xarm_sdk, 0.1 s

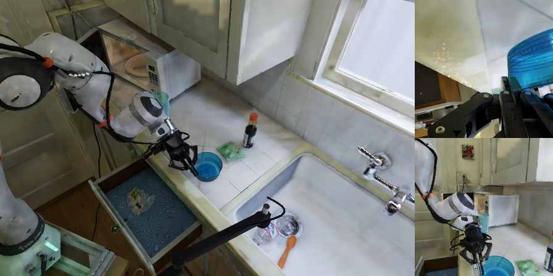R 404 -392 49, -31 -78 -54, 84 -49 23, 6. Camera -113 -658 827, 64 27 -72, 40 -92 1
arm.set_servo_cartesian([404.1, -391.7, 49.3, 157.0, 54.2, 40.6])
arm.set_gripper_position(62)

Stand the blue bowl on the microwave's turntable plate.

arm.set_servo_cartesian([403.3, -391.1, 50.0, 157.1, 54.2, 40.6])
arm.set_gripper_position(2)
